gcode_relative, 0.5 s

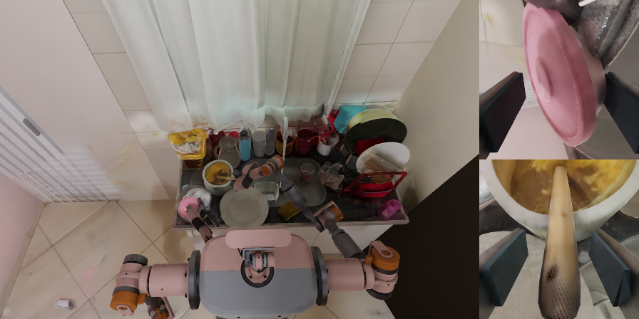R 538 69 226, 29 50 -82, 87 -50 0, 48. L 409 295 149, 75 43 -50, -32 -43 -84, 57. Camera -173 28 1504, 55 1 -84, -2 -100 -3

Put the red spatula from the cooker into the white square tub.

T1 G91 G1 X-0.5 Y1.7 Z-0.5 A0.0 B-0.3 C-0.1 S41.5
T2 G91 G1 X2.2 Y1.6 Z10.5 A4.9 B-7.7 C-0.4 S51.6
